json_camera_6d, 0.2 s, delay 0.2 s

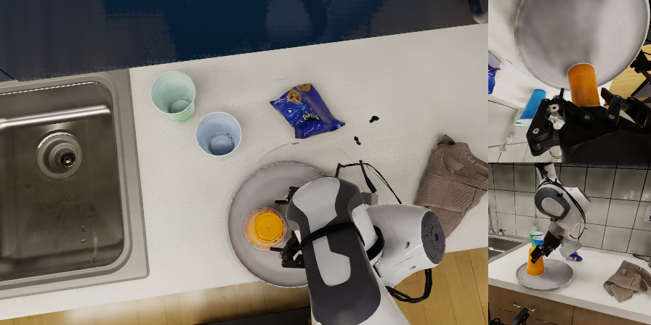R 63 126 823, -53 8 84, -12 98 -17, 87. Camera 907, 0 -18 -98
{"arm": {"position": [0.063, 0.126, 0.823], "rotation": [0.838, 0.189, 0.513, -0.117, 0.979, -0.170], "gripper": 0.087}}

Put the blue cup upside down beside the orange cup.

{"arm": {"position": [0.084, 0.114, 0.747], "rotation": [0.870, 0.156, 0.467, -0.083, 0.981, -0.173], "gripper": 0.087}}
